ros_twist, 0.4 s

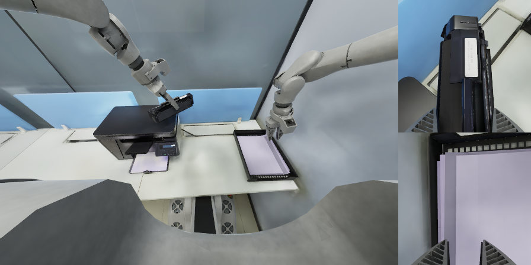R 306 -409 182, 1 -30 -95, -1 95 -30, 34. L 416 169 334, 30 -33 -89, -74 -67 0, 60. Base. Head 0 47. Camera -114 25 678, 68 0 -73, 0 -100 0

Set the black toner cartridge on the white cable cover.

right_twist: {linear: {x: 0.000, y: 0.000, z: 0.000}, angular: {x: 0.00, y: 0.00, z: 0.00}}
right_gripper: {position: 0.036}
left_twist: {linear: {x: 0.026, y: -0.104, z: -0.008}, angular: {x: 0.00, y: 0.00, z: 0.06}}
left_gripper: {position: 0.018}
cmd_vel: {linear: {x: 0.000, y: 0.000}, angular: {z: -0.003}}
head: {pan: 0.00, tilt: 0.00}
